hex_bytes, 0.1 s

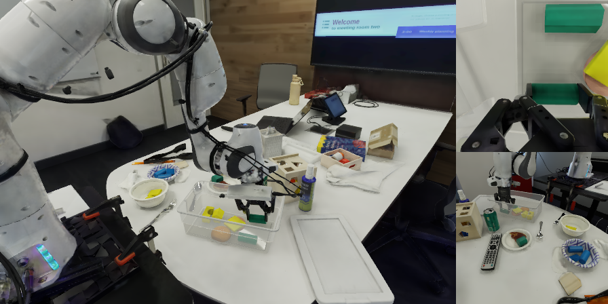R 90 597 684, 13 99 -4, -94 14 30, 60. Camera 631, -1 44 90, 100 2 0

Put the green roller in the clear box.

800800800800800800C61
